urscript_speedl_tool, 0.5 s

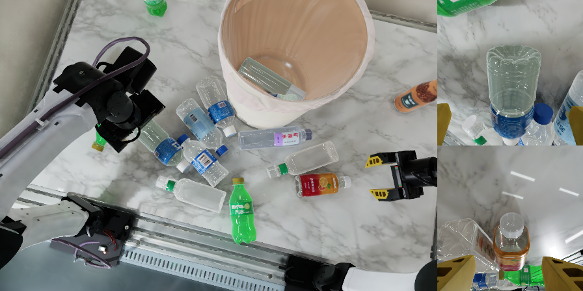R 364 668 32, -47 88 -6, 10 -1 -99, 52. L -188 650 154, 0 100 0, 69 0 73, 89. Camera 759, 0 99 16, 100 0 0

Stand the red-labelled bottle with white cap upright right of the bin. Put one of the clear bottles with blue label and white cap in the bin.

speedl(in_tool([-0.002, 0.008, 0.074, 0.00, 0.00, 0.00]), a=5) # right
rq_move(117) # right
speedl(in_tool([-0.007, 0.005, 0.055, -0.02, 0.01, 0.00]), a=5) # left
rq_move(8) # left
